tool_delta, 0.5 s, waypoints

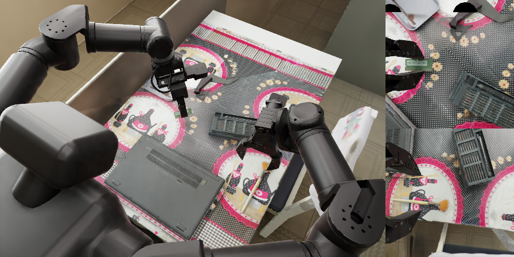R 205 825 386, 1 100 0, 89 -1 -45, 80. L -38 874 622, 9 100 2, 24 -1 -97, 29. Camera 933, 0 85 53, 100 0 0

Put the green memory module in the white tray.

R500500500500500500501 L484367502502511495471
